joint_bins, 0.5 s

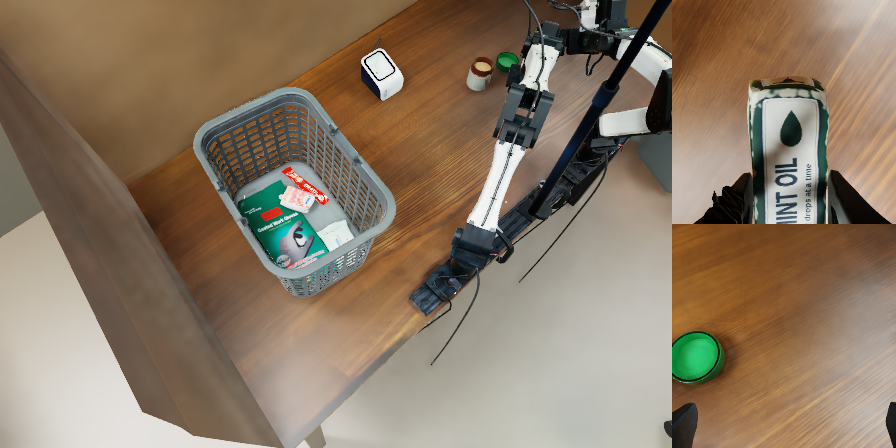R joints -34 56 35 -21 -1 0, 253 -419 158, 62 -41 -66, -55 -83 0, 100. L joints -63 146 135 -62 -3 -4, 259 -249 65, 17 -26 -95, -86 -52 -1, 35. Camera -178 797 1194, 36 -30 -89, -65 -76 -1

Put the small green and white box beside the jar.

128 128 128 128 128 128 255 128 127 114 142 128 128 70
